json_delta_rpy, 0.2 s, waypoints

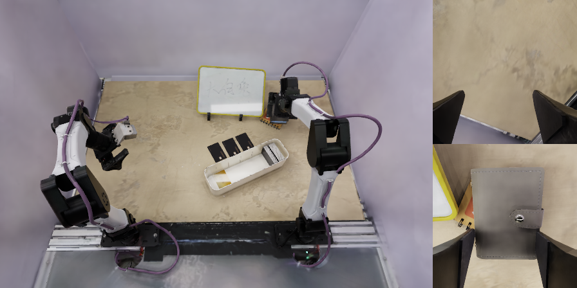R 494 -276 59, 57 -6 -82, -11 -99 0, 75. L 254 367 138, 19 -37 -91, -88 -48 1, 88. Camera -159 13 957, 49 -1 -87, -1 -100 1

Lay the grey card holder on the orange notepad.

{"right": {"position": {"x": -3.1, "y": 12.3, "z": -13.2}, "rotation": {"roll": 0.1, "pitch": 0.3, "yaw": 1.1}, "grip": 0.73}, "left": {"position": {"x": 0.1, "y": 0.1, "z": 0.2}, "rotation": {"roll": 0.0, "pitch": -0.1, "yaw": 0.0}}}
